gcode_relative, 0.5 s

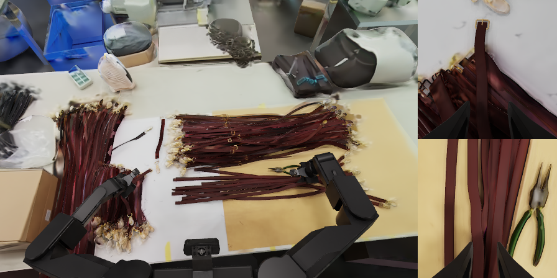R 436 -454 81, -1 31 -95, 99 12 3, 25. L 444 358 79, 41 -17 -90, -73 -65 -22, 39. Camera 20 -29 1245, 49 0 -87, -3 -100 -2

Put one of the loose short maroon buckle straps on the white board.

T1 G91 G1 X-5.7 Y-3.7 Z-5.2 A0.0 B0.4 C0.5 S26.3
T2 G91 G1 X-4.3 Y4.8 Z-2.2 A-0.2 B0.0 C0.8 S40.4
